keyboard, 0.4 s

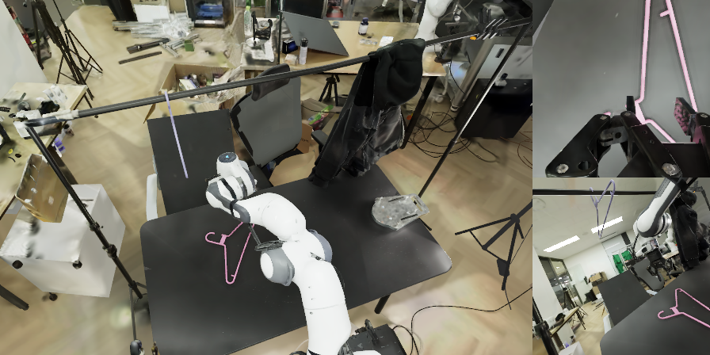R -139 1235 866, 0 100 -1, 78 0 -62, 47. Camera 1380, 1 76 65, 100 -1 0

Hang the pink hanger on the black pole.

> d1 f47 s1 x1
